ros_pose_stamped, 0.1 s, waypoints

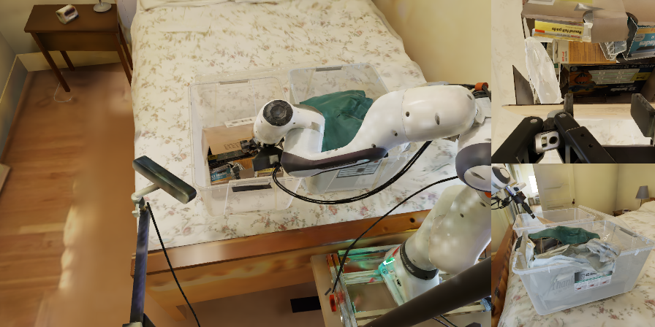R 374 474 222, 40 5 -91, -14 99 0, 56. Camera -293 587 1103, 57 -6 -82, -10 -99 0
pose: {position: {x: 0.3744, y: 0.4737, z: 0.2221}, orientation: {x: -0.071, y: 0.976, z: 0.013, w: 0.207}}
gripper: {position: 0.0561}

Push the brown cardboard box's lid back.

pose: {position: {x: 0.3954, y: 0.4701, z: 0.1726}, orientation: {x: -0.062, y: 0.980, z: 0.012, w: 0.186}}
gripper: {position: 0.0397}
